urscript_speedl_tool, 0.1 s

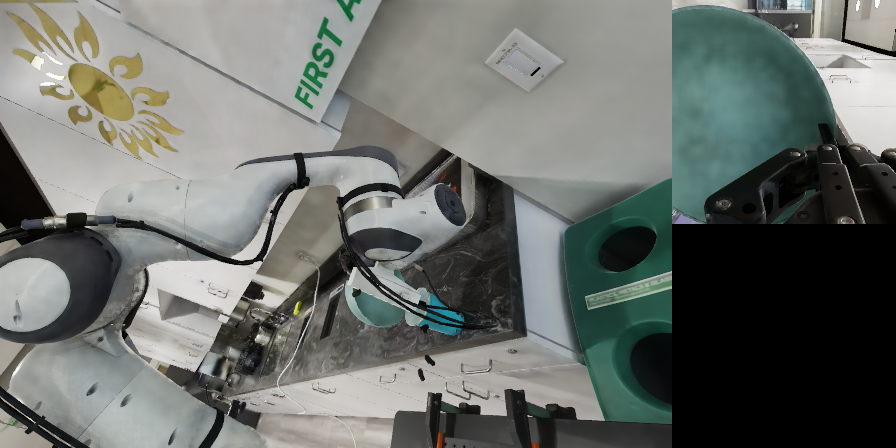R -375 239 621, -85 1 53, -1 -100 1, 3. Camera 737, -39 21 90, 47 88 0

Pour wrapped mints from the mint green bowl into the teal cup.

speedl(in_tool([0.000, 0.000, 0.000, 0.00, 0.00, 0.00]), a=5)
rq_move(255)
